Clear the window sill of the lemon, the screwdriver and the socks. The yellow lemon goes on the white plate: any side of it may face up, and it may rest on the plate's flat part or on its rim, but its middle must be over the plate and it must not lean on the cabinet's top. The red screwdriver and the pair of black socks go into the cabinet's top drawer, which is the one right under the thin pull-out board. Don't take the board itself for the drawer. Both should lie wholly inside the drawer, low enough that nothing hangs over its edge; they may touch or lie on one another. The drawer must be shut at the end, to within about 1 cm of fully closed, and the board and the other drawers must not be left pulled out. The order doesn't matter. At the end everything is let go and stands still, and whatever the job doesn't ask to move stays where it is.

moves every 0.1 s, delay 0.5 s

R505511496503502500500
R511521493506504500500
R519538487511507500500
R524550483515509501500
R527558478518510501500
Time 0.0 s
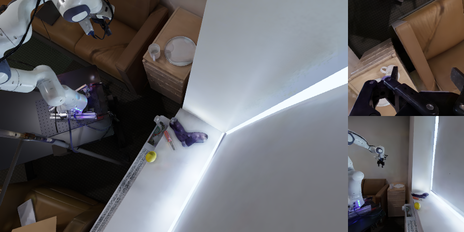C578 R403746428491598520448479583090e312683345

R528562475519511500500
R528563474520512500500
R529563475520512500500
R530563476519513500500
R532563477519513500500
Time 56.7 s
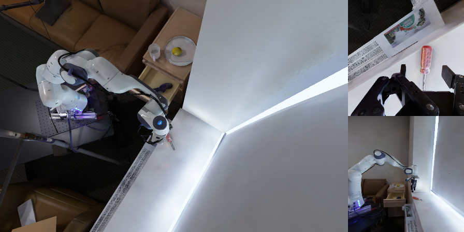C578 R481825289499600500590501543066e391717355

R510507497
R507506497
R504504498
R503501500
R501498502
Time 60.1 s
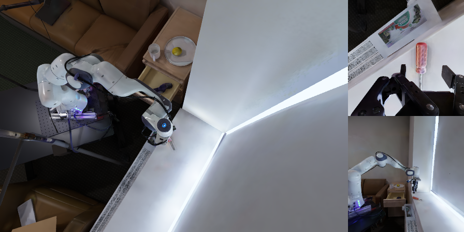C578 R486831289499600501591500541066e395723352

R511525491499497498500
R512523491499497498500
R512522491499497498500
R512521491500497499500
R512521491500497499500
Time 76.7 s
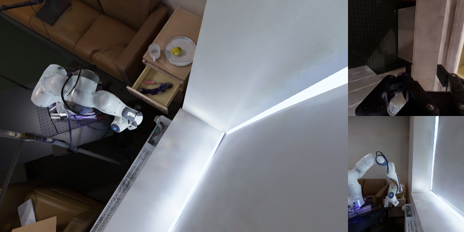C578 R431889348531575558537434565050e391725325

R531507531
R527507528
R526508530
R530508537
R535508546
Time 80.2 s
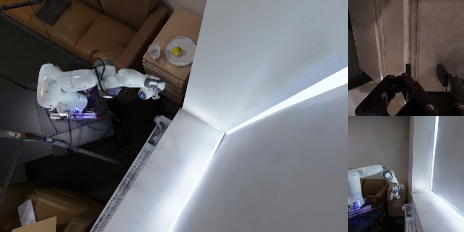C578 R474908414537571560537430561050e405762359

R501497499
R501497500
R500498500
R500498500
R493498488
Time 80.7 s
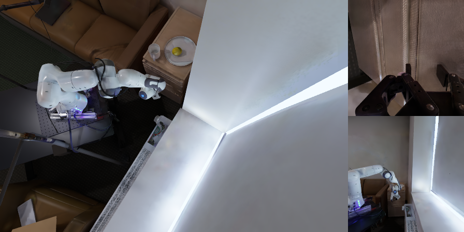C578 R476908414537571560537430561050e405762359

R486498477
R476490461501500500540
R464481447501499500540
R457464440501498500539
R454448438500498500526
R461453455500498500513
R467464473
R472479489499497500500
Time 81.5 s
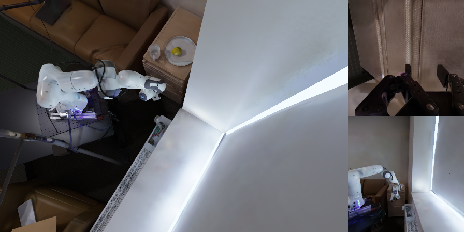C578 R475908410537571560538430560057e405761356

R476491498499496500500
R479497500499497500500
R484499498
R490499496
R497498495
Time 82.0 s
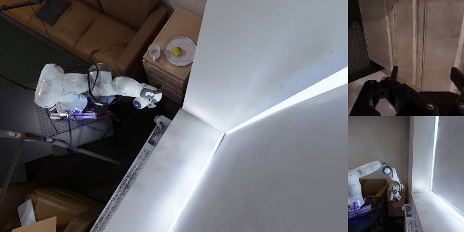C578 R468896393538570560539429559090e403747344

R501497496
R503498498
R502499500
R501501501
R500502501
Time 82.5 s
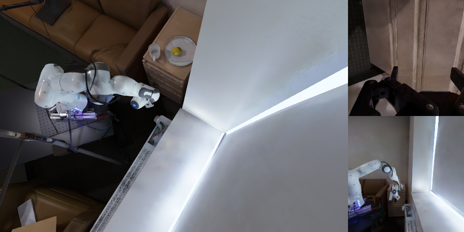C578 R462895393536571561537429560090e402743344

R500502500
R501502500
R501502500
R501502500
R501502500
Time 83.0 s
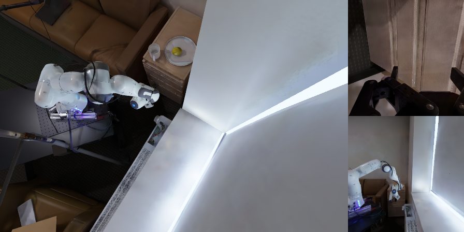C578 R463894393537571560537429560090e402742344

R501502500
R501502500
R501502500
R501502500
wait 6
R502501500
R502500500
R502500500
hold
hold
hold
hold
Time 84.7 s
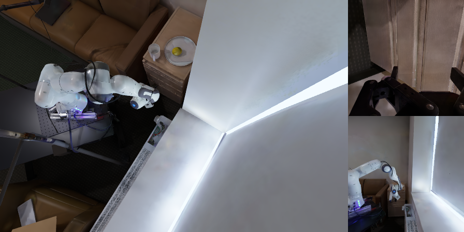C578 R463895393537571560537429560090e402742345

done
